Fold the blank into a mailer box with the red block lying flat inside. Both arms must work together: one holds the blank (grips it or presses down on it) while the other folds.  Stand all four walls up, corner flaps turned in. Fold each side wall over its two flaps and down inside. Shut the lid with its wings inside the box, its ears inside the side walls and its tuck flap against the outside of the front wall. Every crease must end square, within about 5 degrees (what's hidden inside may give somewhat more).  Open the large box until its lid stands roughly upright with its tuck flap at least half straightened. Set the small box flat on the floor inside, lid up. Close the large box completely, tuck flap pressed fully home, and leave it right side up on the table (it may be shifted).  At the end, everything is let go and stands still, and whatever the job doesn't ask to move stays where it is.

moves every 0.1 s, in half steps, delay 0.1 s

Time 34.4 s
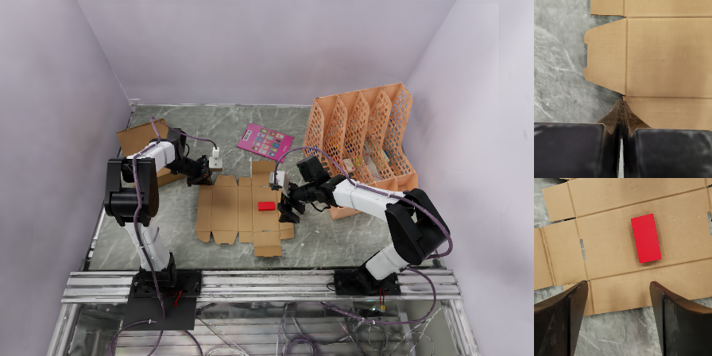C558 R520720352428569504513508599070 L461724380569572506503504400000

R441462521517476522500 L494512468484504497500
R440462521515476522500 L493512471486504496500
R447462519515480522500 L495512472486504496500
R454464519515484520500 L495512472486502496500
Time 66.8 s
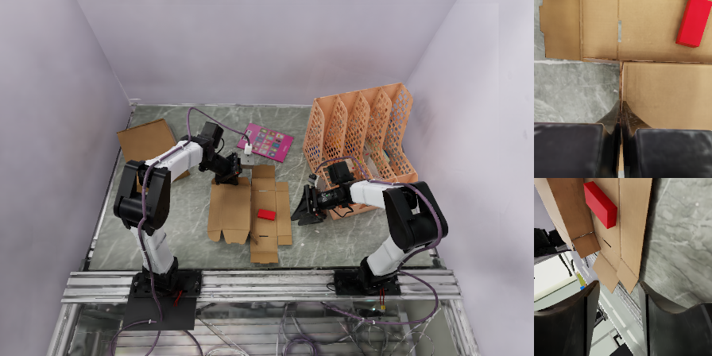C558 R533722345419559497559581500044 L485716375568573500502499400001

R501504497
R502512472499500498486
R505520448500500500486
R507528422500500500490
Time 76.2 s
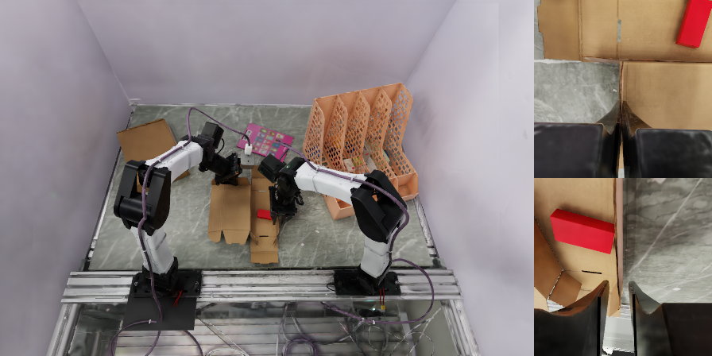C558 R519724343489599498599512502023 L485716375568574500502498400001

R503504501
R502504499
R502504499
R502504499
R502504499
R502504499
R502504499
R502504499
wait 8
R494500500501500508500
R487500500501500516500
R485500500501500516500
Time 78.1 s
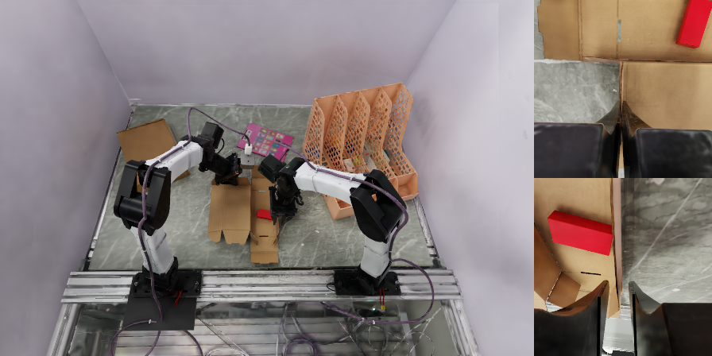C558 R519725343489599498599512502023 L485716375568574500502498400001

R480490502502498514500
R471480507504498513500
R471478507506498511500
R471478507505498509500
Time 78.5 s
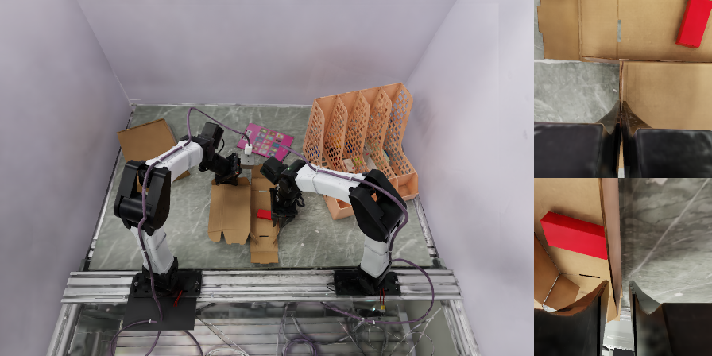C558 R519727343486599496599514501023 L485716375568574500502498400001

R473478508507498508500
R474478510507500508500
R475480508504500507500
R477480507504500507500
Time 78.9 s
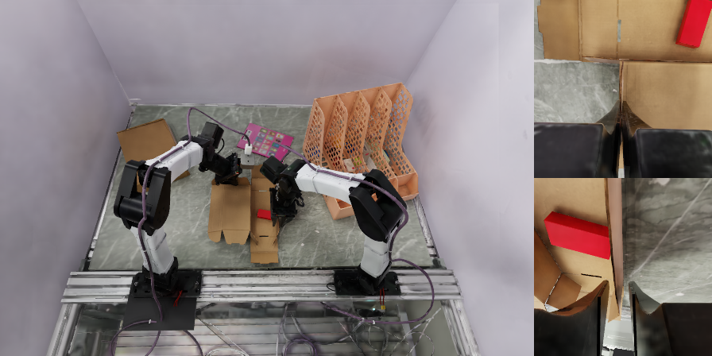C558 R519726343485599496599515501023 L485716375568574500502498400001

R477480507504500507500
R480484504504500507500
R487490500
R494494500
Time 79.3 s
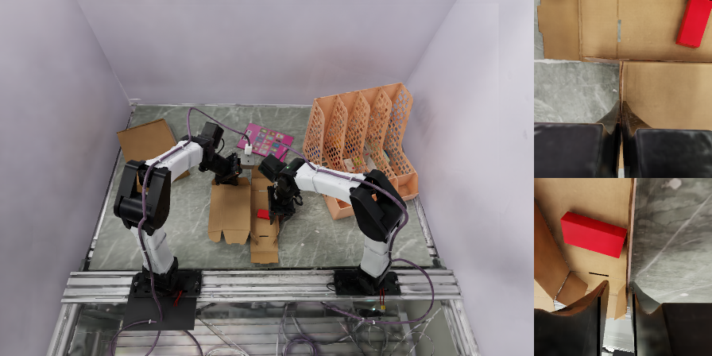C558 R517725344483599497599517502024 L485716375568574500502498400001

R494494502
R495494504
R497494503
R497494503
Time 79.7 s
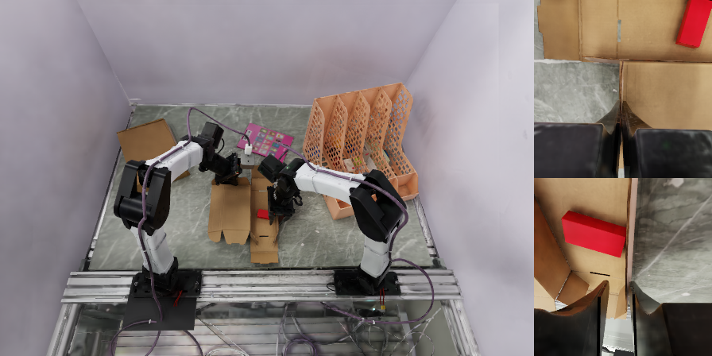C558 R516725344483599497599517502024 L485716375568574500502498400001

R497494503
R499496503
R499496503
R501496502
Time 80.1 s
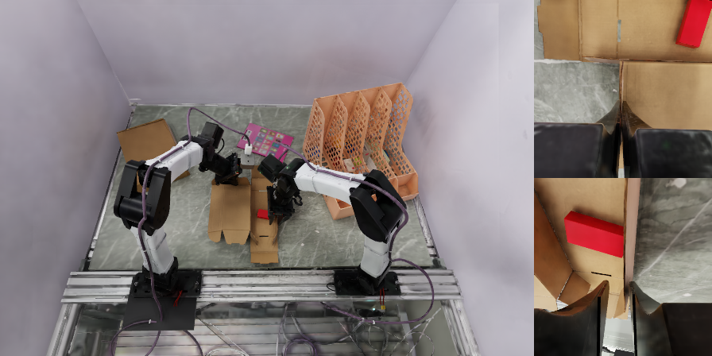C558 R516725344482598497598518502024 L485716375568574500502498400001

hold
hold
hold
R504502499
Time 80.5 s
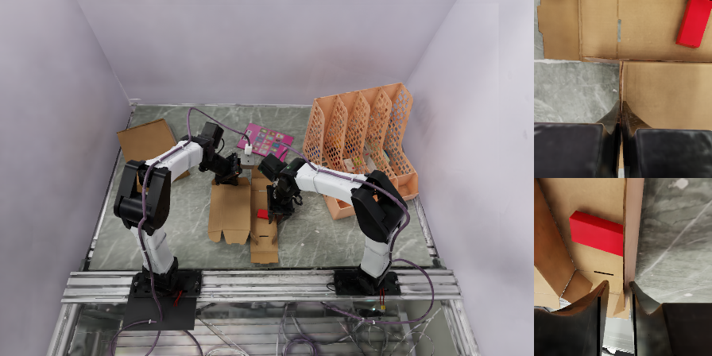C558 R515724344481598498598519502024 L485716375568574500502498400001

R504502499
R504502499
R504502499
R504502499
R503502497
R504502499
R503502497
R506484498
R510464499
R512446498
R512432498
R513446494504484501500
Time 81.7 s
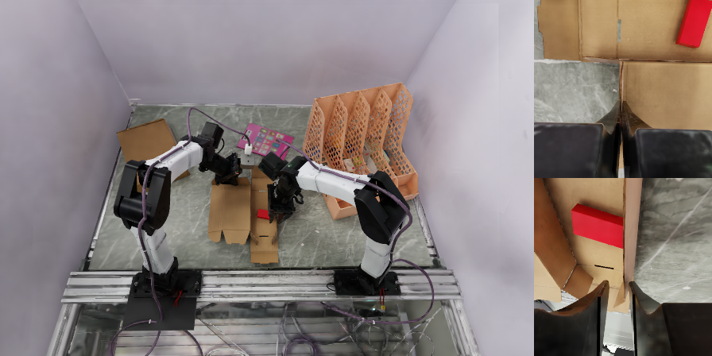C558 R516720344481598499598519502024 L485716375568574500502498400001

R517468486509470501500
R519490481511458501500
R516498478513450502500
R517506476515448501500
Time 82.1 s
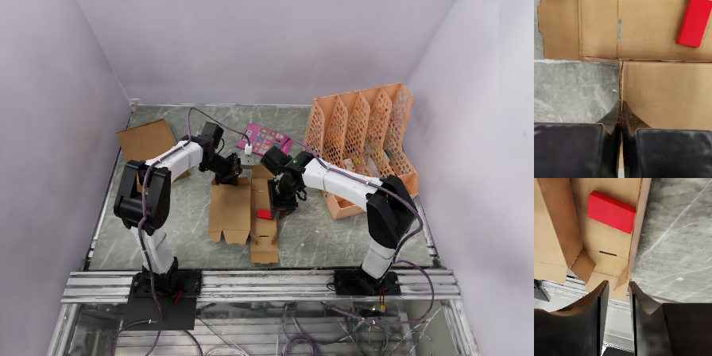C558 R516713344478598501597521510024 L485716375568574500502498400001

R513508475516444503500
R508508479518444505500
R507506483519444507500
R505506484519442509500
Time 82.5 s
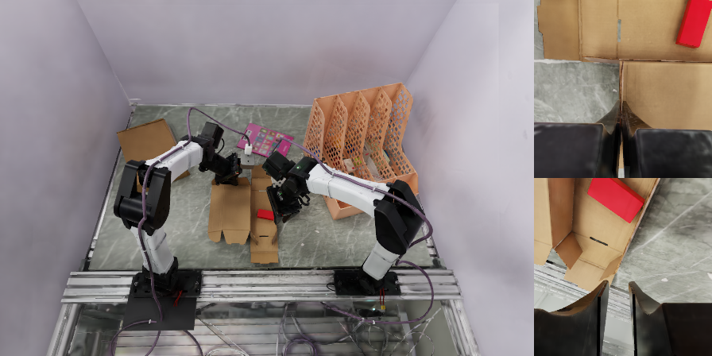C558 R519713340477597502592521533024 L485716375568574500502498400001

R505506484519442509500
R501506483519442509500
R501506483519442509500
R501506483519442509500
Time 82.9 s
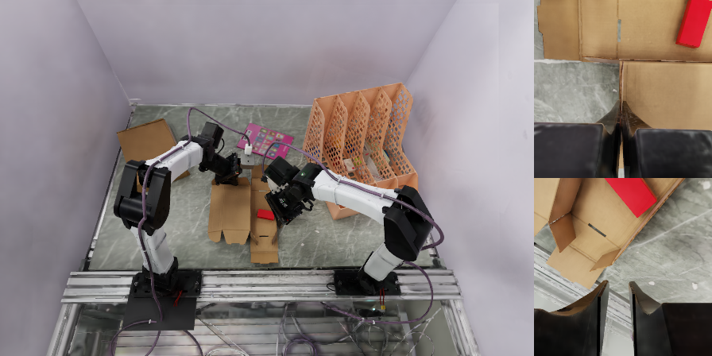C558 R520713337472596505578520559024 L485716375568574500502498400001

R501506483519444509500
R501506483519444509500
R498506482518442511500
R499508484518442511500
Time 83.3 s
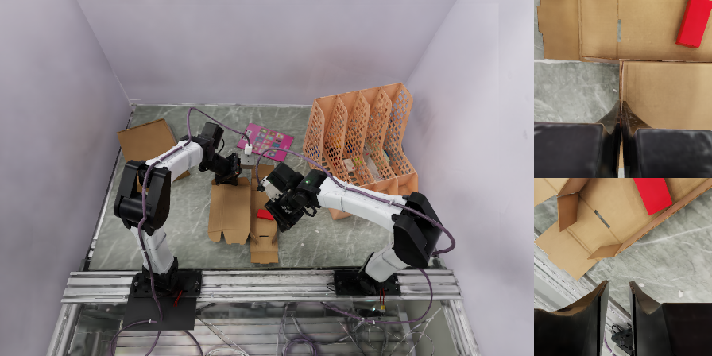C558 R521712334468595506561516578024 L485716375568574500502498400001

R499508484518442511500
R496506482519442509500
R496506482519442509500
R496506480518442511500
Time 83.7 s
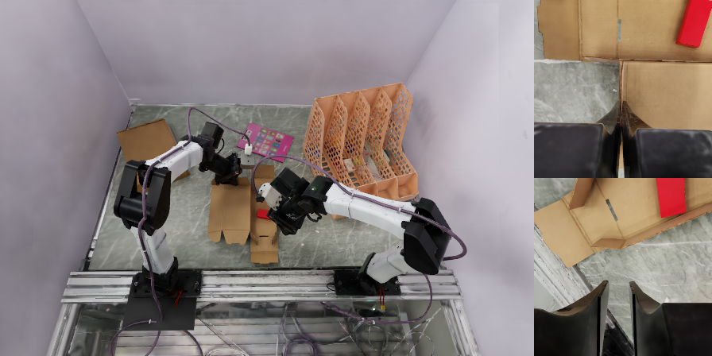C558 R523712332463593505539511591024 L485716375568574500502498400001

R498508482518442509500
R498506482518442509500
R496506480518442511500
R493508485513456508500
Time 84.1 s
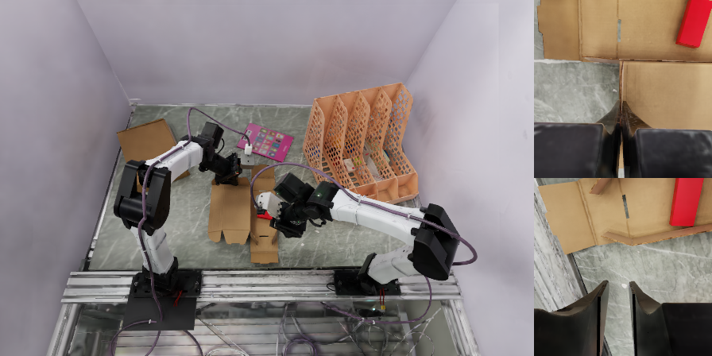C558 R523712329459591503515504599024 L485716375568574500502498400001

R493510490508470506500
R490508495503482503500
R490510495501488502500
R492512494499490503500
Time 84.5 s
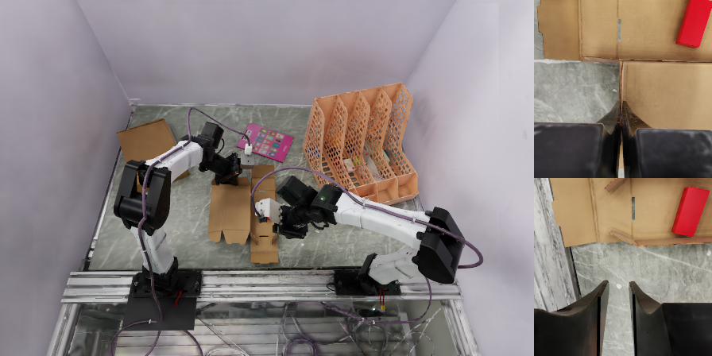C558 R524711328457590502503499600024 L485716375568574500502498400001

R492512494499492503500
R494512495498494501500
R497510497
R497506499
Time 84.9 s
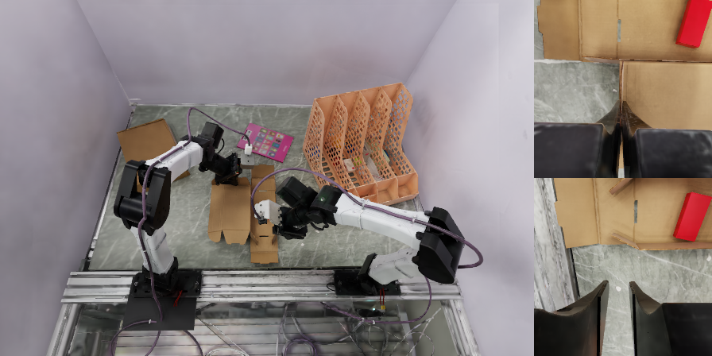C558 R523712328455589501499499600024 L485716375568574500502498400001

R499506498
R500506500
hold
hold
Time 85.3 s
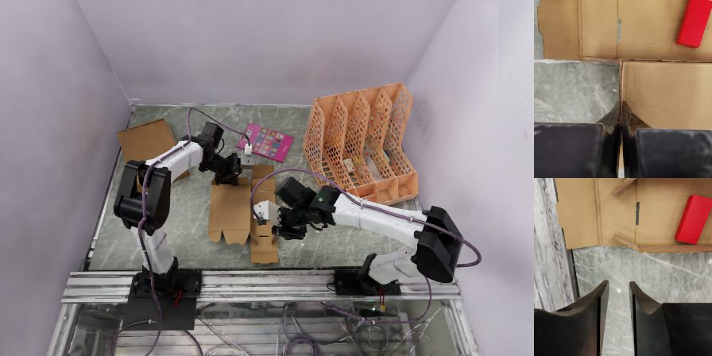C558 R523712328456590500498500600024 L485716375568574500502498400001

hold
R500504500500500500476
R500508500500500500476
R498514501500500500486
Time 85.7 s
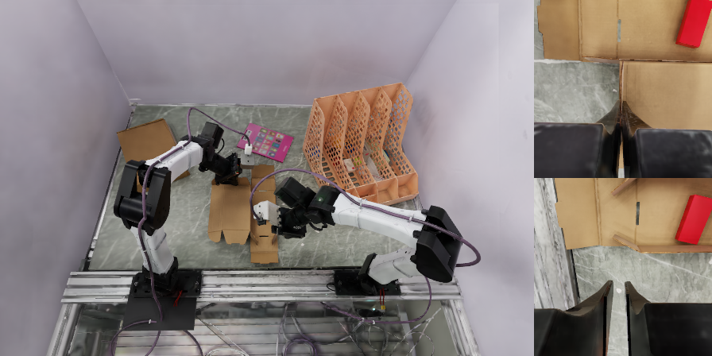C558 R522713328456590500498500600007 L485716375568574500502498400001

R497518499
R498514501
R498506501
hold
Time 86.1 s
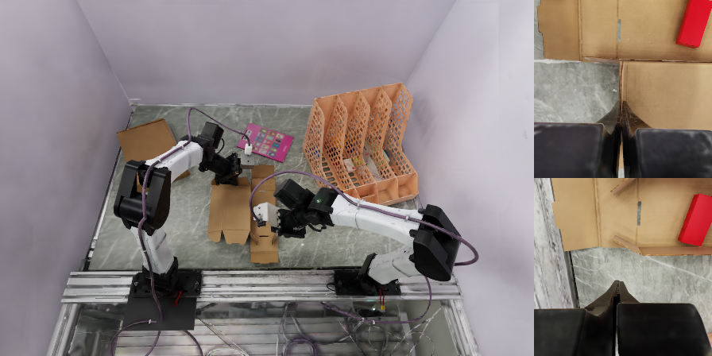C558 R522715327456590499498500600000 L485716375568574500502498400001

hold
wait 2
R498512501
R496526501
R494536502
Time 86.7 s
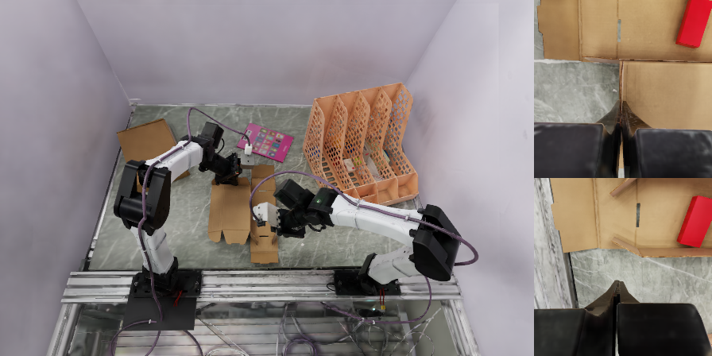C558 R522715328456590500498500600000 L485716375568574500502498400001

R492542501
R484526503
R478512503
R470500505
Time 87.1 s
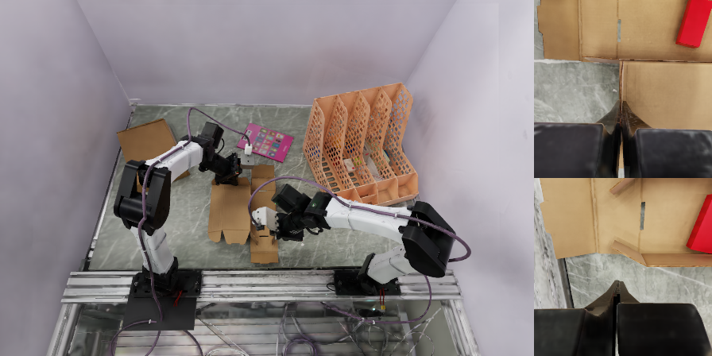C558 R522721327457590498498501600000 L485716375568574500502498400001

R464496505
R460492506
R453486511504504505500
R451480518504506507500
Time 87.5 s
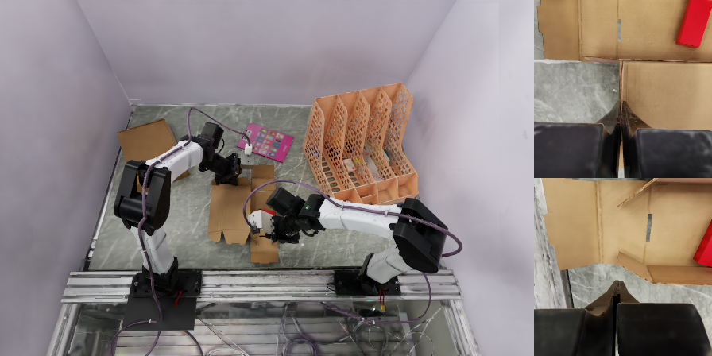C558 R519724326458591496495502600000 L485716375568574500502498400001

R457480522506506505500
R462482525506506505500
R464482526505506503500
R471484528505506503500
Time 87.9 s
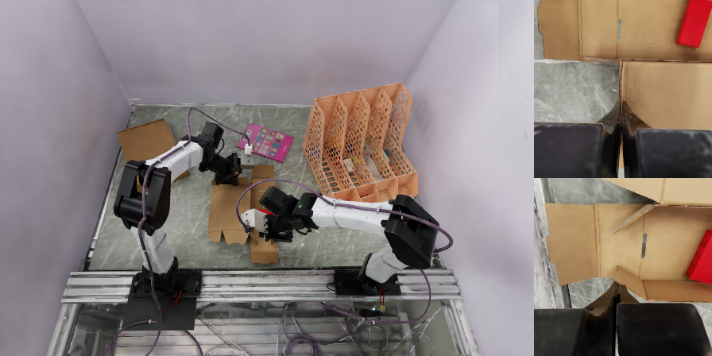C558 R514724327457590496495502600000 L485716375568574500502498400001

R474482531505506503500
R479484532505506503500
R482484535505506503500
R484484530505506503500
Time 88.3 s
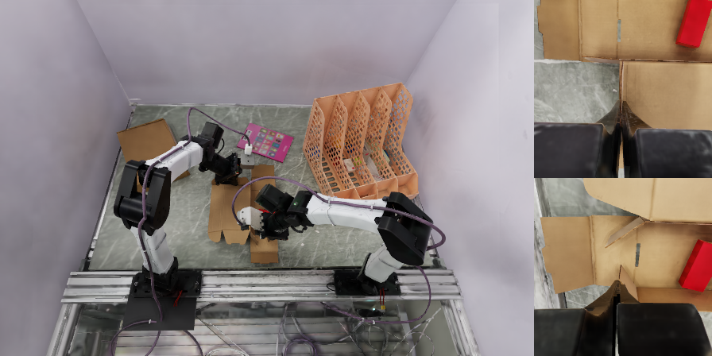C558 R511724328457590496495502600000 L485716375568574500502498400001

R489484533505506503500
R492484534505504503500
R491484532505504503500
R491484532
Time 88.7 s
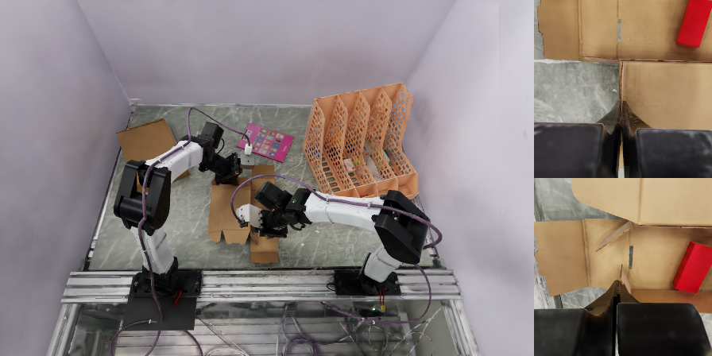C558 R510724331457590497496501600000 L485716375568574500502498400001

R491484530
R492484528
R493484523
R495486516
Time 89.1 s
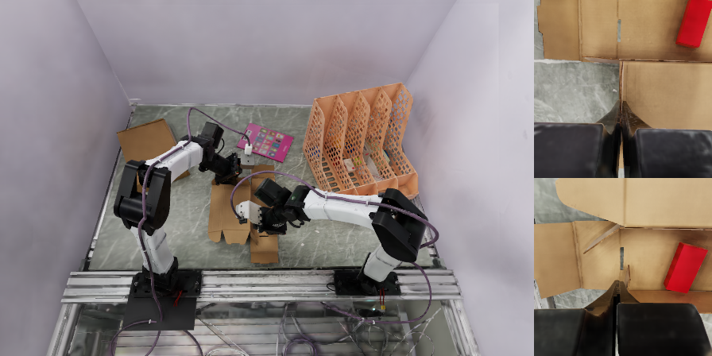C558 R510723333456590498497501600000 L485716375568574500502498400001

R494486514
R494486514
R494486514
R495488512
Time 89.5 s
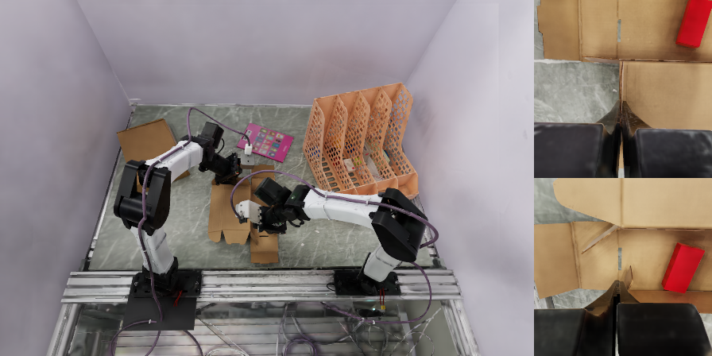C558 R509723334456590499497500600000 L485716375568574500502498400001

R500492506
R504498501
R506502498
R504502499
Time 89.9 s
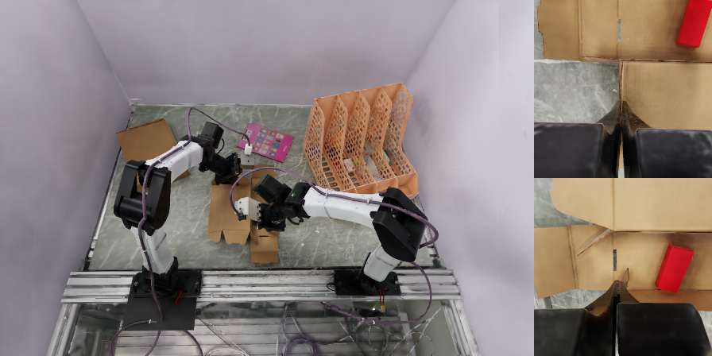C558 R509721335455589499497499600000 L485716375568574500502498400001

hold
R500500485
R497500471
R497498459
R496498449
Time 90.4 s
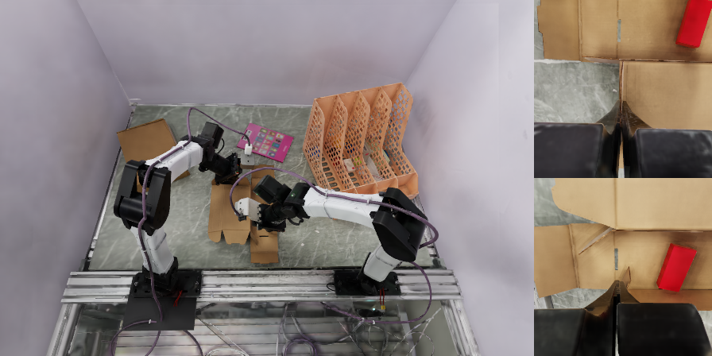C558 R509722334456590499497500600000 L485716375568574500502498400001

R496498447
R494496449
R489494453501506504500
R488496456501508504500
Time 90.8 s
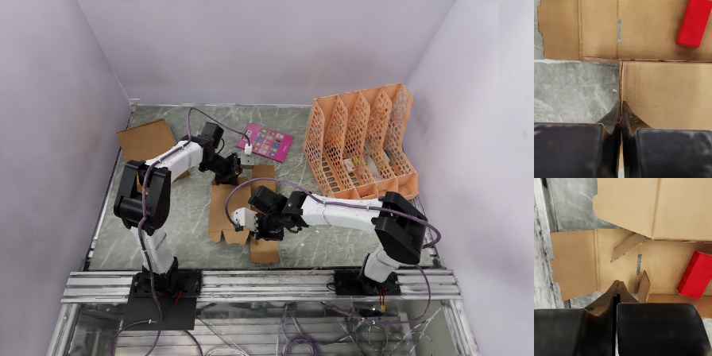C558 R507722326458590497495501600000 L485716375568574500502498400001

R490494469502508506500
R484494482504508505500
R479494492504508505500
R475494495504506505500
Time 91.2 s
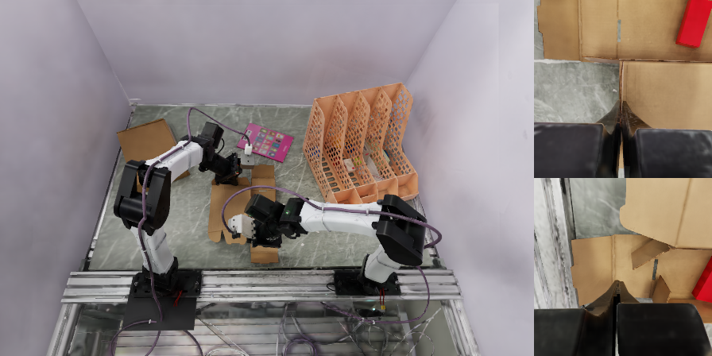C558 R506722322458591497495501600000 L485716375568574500502498400001

R471494495504506507500
R466494498504504507500
R466496498504504507500
R464496499502504506500
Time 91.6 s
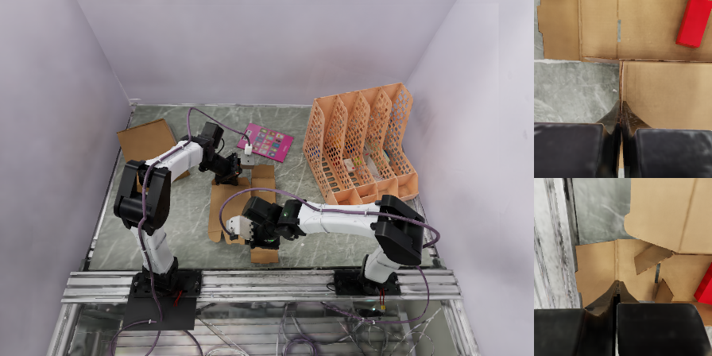C558 R504722321458591498496501600000 L485716375568574500502498400001

R468494500502504506500
R473494500502504506500
R479494498504504505500
R482494497504504505500
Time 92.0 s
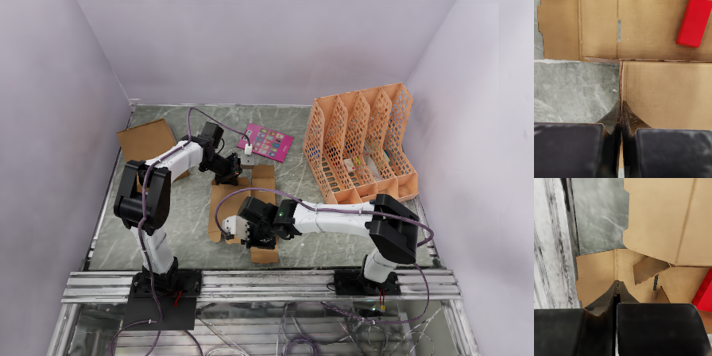C558 R502722321458591498496501600000 L485716375568574500502498400001

R482496497504504505500
R485496499502504506500
R485496500502504506500
R485496500502504506500
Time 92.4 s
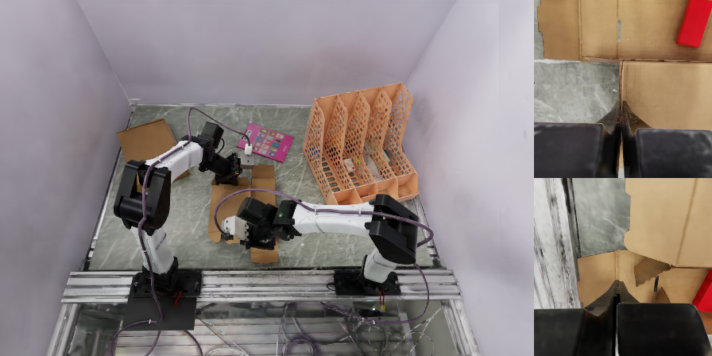C558 R501722321458591498496500600000 L485716375568574500502498400001

R489496499
R494498500
hold
hold
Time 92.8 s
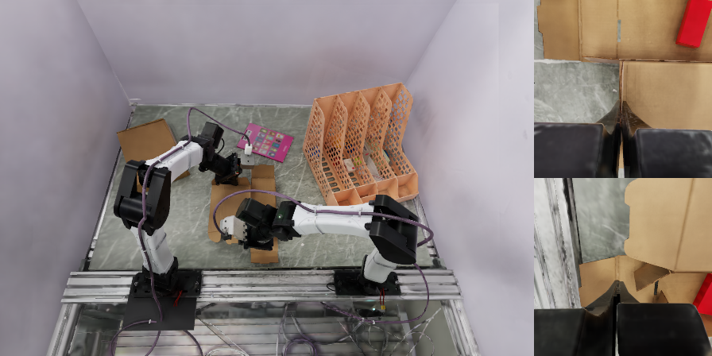C558 R499722321456590499498500600000 L485716375568574500502498400001

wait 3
R503500510
R502500518
R502500527
R500500534
R502500533
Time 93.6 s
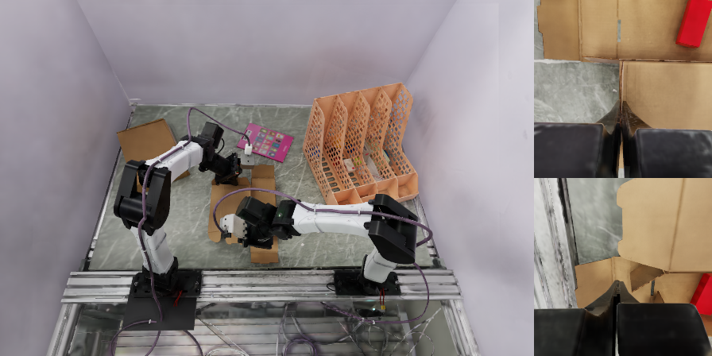C558 R499722322455589500499499600000 L485716375568574500502498400001

R504500526
R509500520497492499500
R510500518497492499500
R510502518497494497500
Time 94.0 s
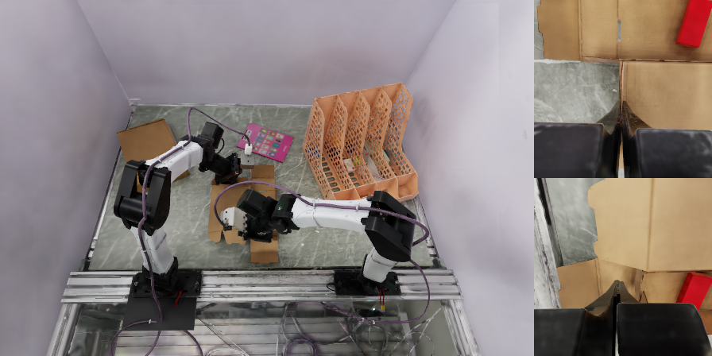C558 R499722328455589502500498600000 L485716375568574500502498400001

R510502518497494497500
R509502516497494497500
R511502515497494497500
R509502510497494497500
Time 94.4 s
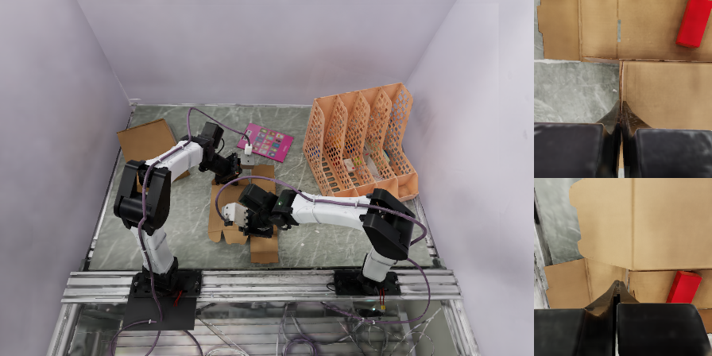C558 R499722331454589502500498600000 L485716375568574500502498400001

R507502510495492497500
R507502510495492497500
R508502512494494495500
R509502514495494497500
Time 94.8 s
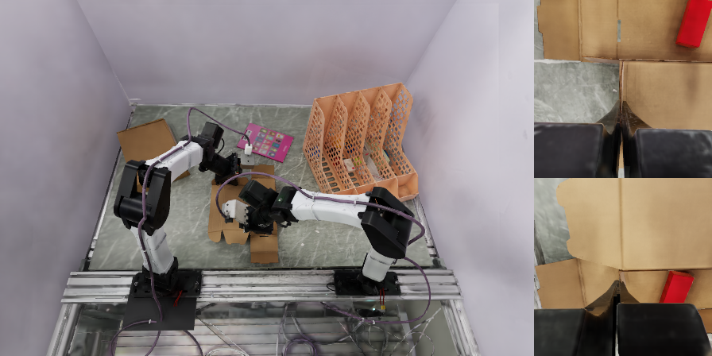C558 R499721334454589502500498600000 L485716375568574500502498400001

R508502506495494497500
R509504501495494497500
R507504496496494495500
R507504496496494495500
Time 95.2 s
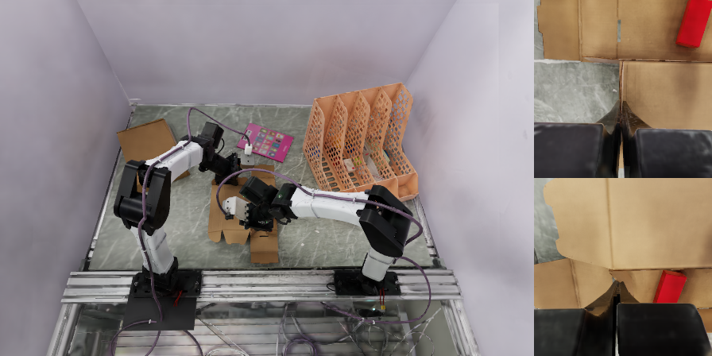C558 R499721335454589502500498600000 L485716375568574500502498400001

R507502496497494497500
R508502493497494497500
R506502494495494497500
R505502496
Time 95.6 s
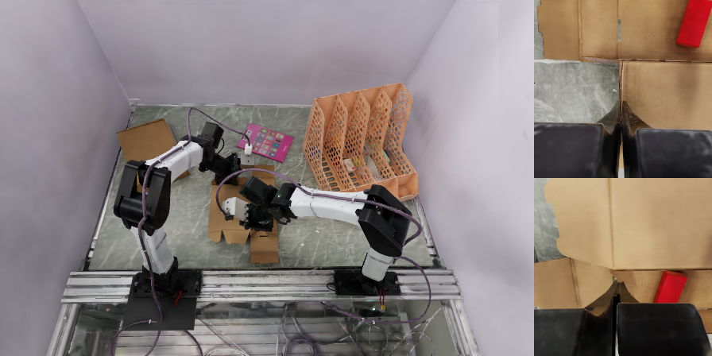C558 R500722335455589501498498600000 L485716375568574500502498400001

hold
hold
hold
hold
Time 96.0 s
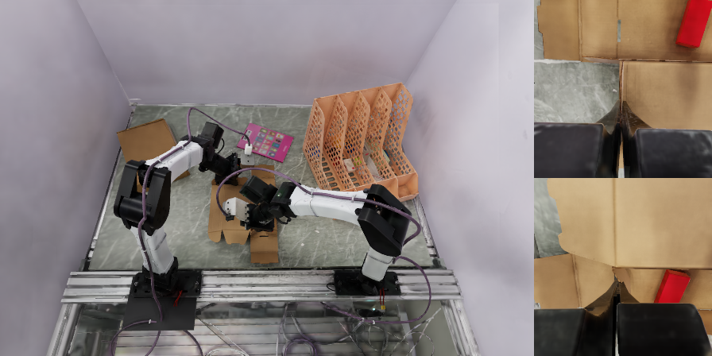C558 R500722335456590499497500600000 L485716375568574500502498400001

R502496487
R506494473
R510492459
R515490449
R524480444501504504500
R528468449503506510500
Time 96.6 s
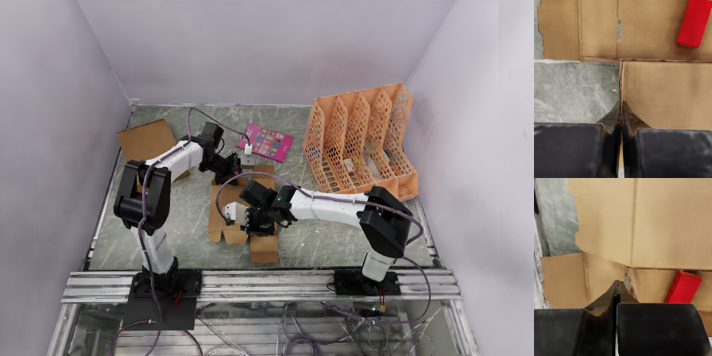C558 R501722330456590497495501600000 L485716375568574500502498400001

R532460456504508513500
R532458461503508516500
R523468466504508511500
R516480470502508508500
